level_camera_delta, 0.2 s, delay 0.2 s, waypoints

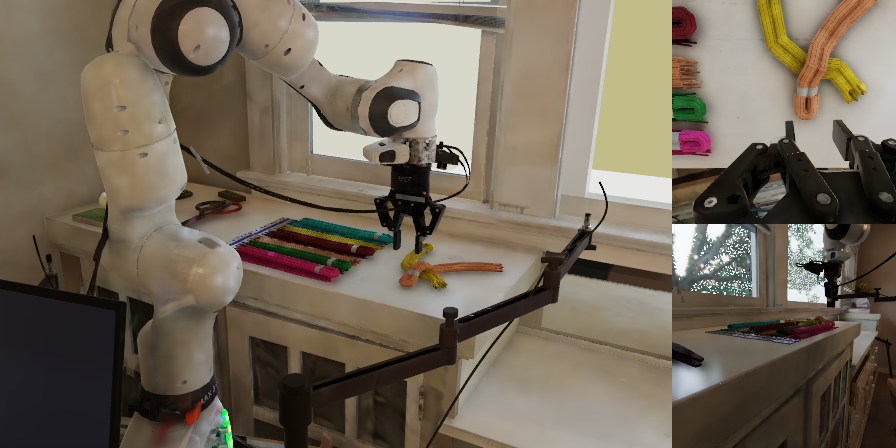R 142 430 1164, 0 100 0, 88 0 -48, 41. Camera 513, 0 32 95, 100 -1 0

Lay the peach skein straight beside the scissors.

R504520505499499500501
